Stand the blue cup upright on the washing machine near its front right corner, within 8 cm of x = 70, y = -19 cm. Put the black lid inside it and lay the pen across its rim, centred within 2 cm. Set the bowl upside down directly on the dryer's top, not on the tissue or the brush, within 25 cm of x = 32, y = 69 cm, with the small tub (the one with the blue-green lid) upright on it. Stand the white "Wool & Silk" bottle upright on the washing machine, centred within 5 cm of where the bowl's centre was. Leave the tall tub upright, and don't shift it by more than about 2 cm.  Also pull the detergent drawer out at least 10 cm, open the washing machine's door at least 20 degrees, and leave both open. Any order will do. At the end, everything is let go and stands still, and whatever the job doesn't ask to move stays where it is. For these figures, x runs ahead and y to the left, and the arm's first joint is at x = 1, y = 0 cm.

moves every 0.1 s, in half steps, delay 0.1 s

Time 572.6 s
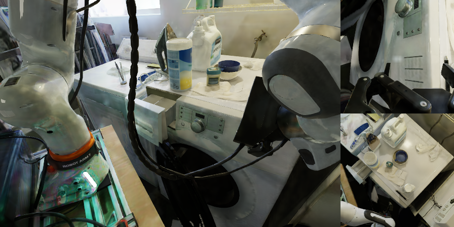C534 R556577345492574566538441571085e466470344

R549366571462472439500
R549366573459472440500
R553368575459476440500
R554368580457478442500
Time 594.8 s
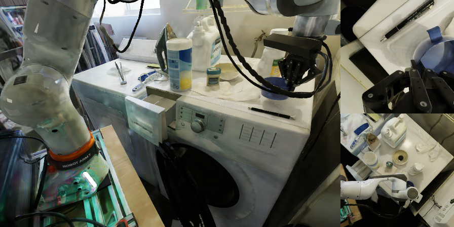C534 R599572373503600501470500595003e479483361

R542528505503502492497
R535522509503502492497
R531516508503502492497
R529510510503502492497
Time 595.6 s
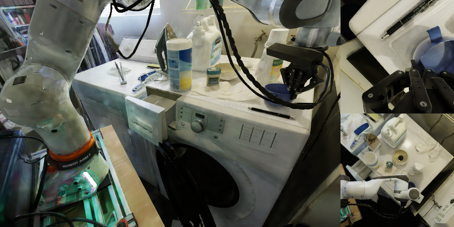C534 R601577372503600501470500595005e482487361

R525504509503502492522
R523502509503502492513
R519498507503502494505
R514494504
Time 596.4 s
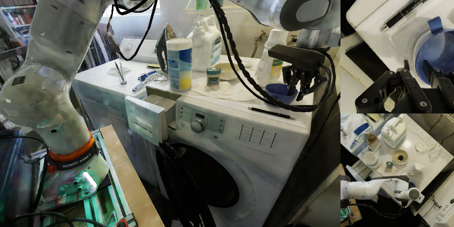C534 R605577373507600502470500596027e483488361

hold
hold
hold
hold
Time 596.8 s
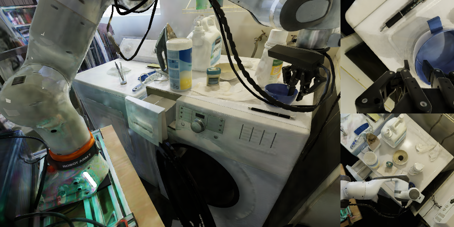C534 R605578374507600502471500596027e483488361

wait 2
R500480500
R500462500
R498436500
R492418497
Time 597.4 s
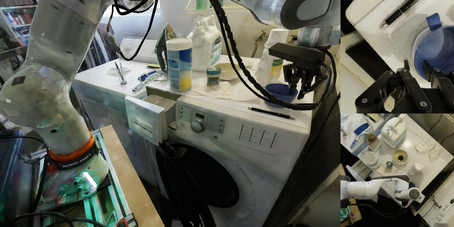C534 R606574374508600503471500596027e482487361

R479414505
R468416514497498506500
R448432546495496505500
R430446576495494507500
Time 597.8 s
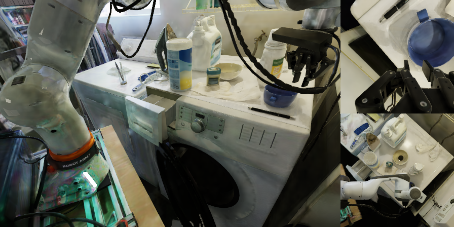C534 R606563378509600504471498596027e480485362

R409462607493494507511
R393472623493494507511
R382482628493494507520
R381486626493496507512
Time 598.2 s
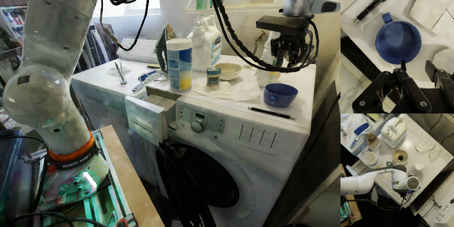C534 R596558398507600505468498595038e475482366

R385492622493496505523
R391498621494498503515
R403504625494498501513
R415510628494498499508
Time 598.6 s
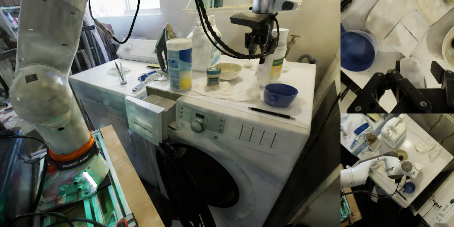C534 R582558422504600505467497594062e469479372

R431516626494498497500
R446522622494498497500
R463530602495498495500
R481536586493496495500
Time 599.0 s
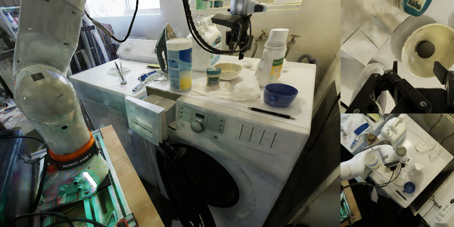C534 R571560443504600505466496594063e466480378

R495540556493498495500
R502542533493498495500
R509530511495498495500
R508516499495498495500
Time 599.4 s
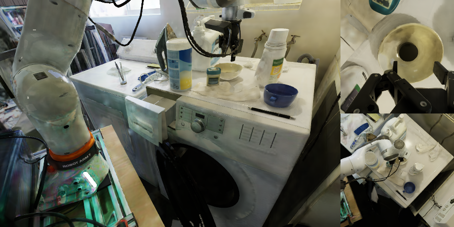C534 R569566452504600505465497594063e467483382

R507502495495498495500
R505496493495498495500
R505496493494498497500
R503498490494498497500
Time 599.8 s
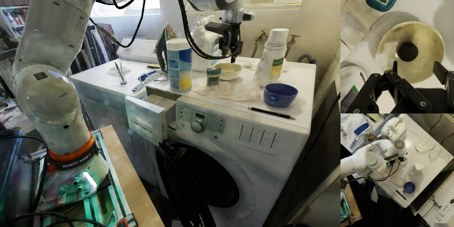C534 R570567452505600505465498593063e467484382

R501500492
R499500494
hold
hold
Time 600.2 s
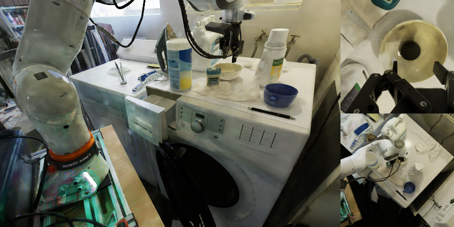C534 R570567451506600503464500593063e467484382

R496500499
hold
hold
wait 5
R500518500
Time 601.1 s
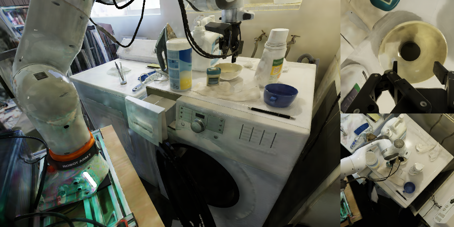C534 R570567451506600502464500593063e467484383

R500538500
R502558500
R504572503
R505572507
R505568507
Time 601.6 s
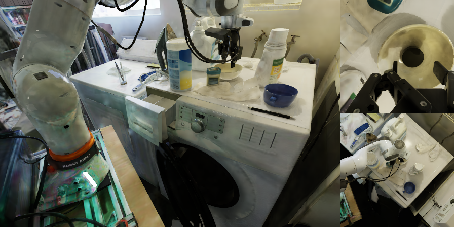C534 R570575450505600501464501593063e469486384

R503556508
R503546508504500497500
R503536508504502497500
R503530508504502497500
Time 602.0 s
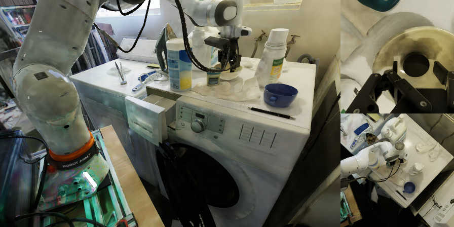C534 R570583450505600500464502593063e470488385

R503520508504500497500
R503512508506500497500
R503506508506500497500
R503504506506500497500
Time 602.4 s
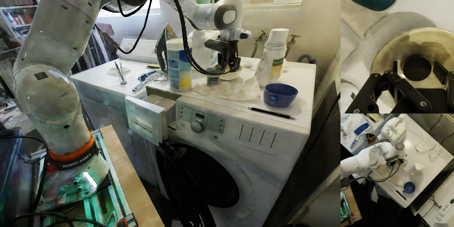C534 R570585450505600500464502593063e470489385

R503504506506500497500
R501504506506500497500
R499502506
R496500503
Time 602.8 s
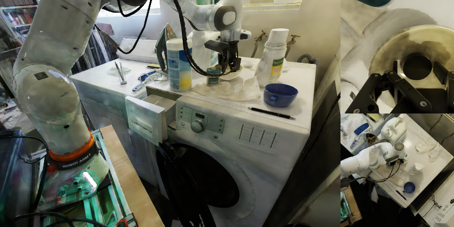C534 R571586451507600501464501593063e470489385

R496496503
R494494501
R496494499
R496496497
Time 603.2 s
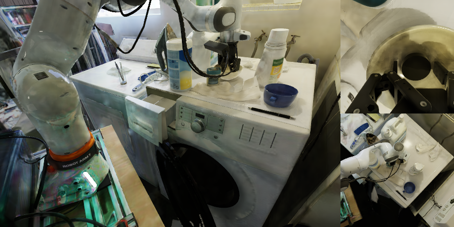C534 R570586451507600502464500593063e470488385

hold
hold
hold
hold
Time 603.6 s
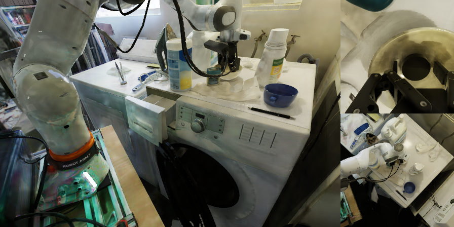C534 R570585451506600503465500594063e469488385

hold
R502500502498498500460
R502500502498498500460
R502500500498498500460
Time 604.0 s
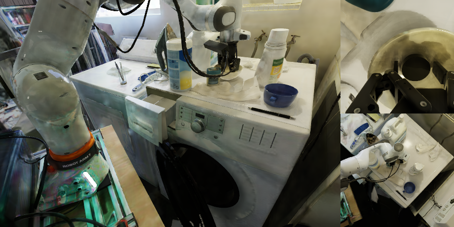C534 R570586451506600503465500594051e469488385

R502500500498500500460
R502500500498500500460
R502500500498500500460
R502500500498500500460
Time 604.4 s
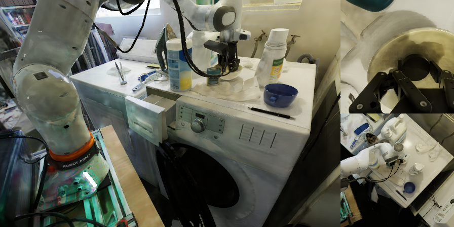C534 R570585451506600503464500593049e469488385

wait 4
R502484500
R502470498
R502442498
R501418496
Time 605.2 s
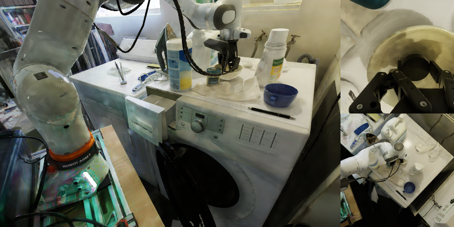C534 R570582452506600503464499593049e469487384

R499408490
R500404484
R501424460498504502490
R506444438498506502490
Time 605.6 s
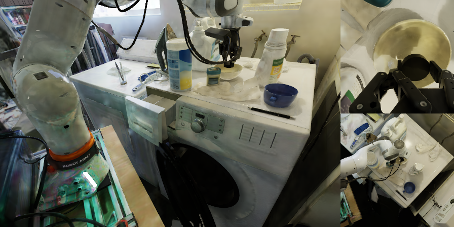C534 R570569452506600503464499593049e468485383

R511468399497506504490
R515484369497508506490
R514496343495506507490
R512502332497506508490
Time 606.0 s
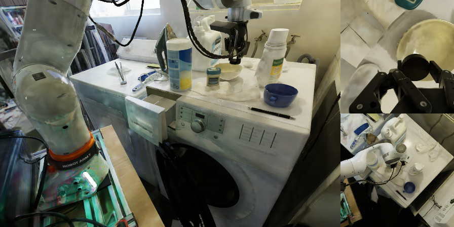C534 R575566437505600501468501595049e468481378

R516500333497506506490
R523498338499506504490
R538494348502506502490
R551492355504506499490
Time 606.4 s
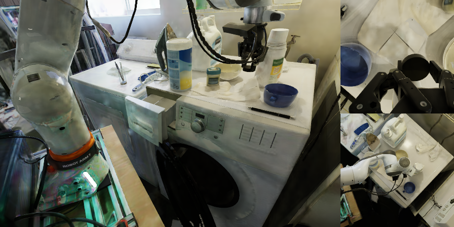C534 R582566412503600498471503596049e469478371

R559494371506506497490
R564496383507506495490
R561502407507506495490
R560510429507506493490
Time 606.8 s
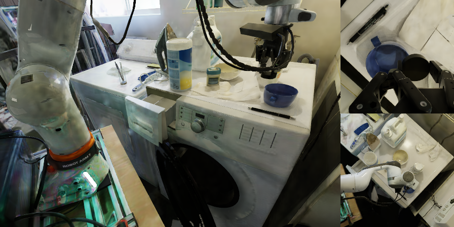C534 R590564391504600498474502597049e472478365

R552522454507504495490
R544532473507504495490
R534526488505502495490
R524518499505500495490
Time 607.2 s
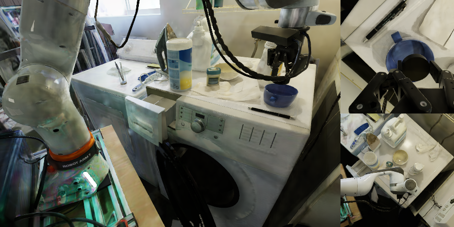C534 R595567384505600499477502597049e475480363

R518508502504500497490
R516502504504500497490
R514502504504500497490
R514502504504500497490
